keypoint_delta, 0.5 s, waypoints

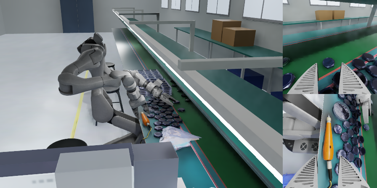R 12 714 1550, 29 88 37, 91 -38 18, 67. L 245 743 1847, 82 47 -33, -37 0 -93, 70. Camera 806, 0 34 94, 100 0 0

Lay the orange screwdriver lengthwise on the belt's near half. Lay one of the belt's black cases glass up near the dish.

R504517512504497503495500501 L519514495501499504498499495
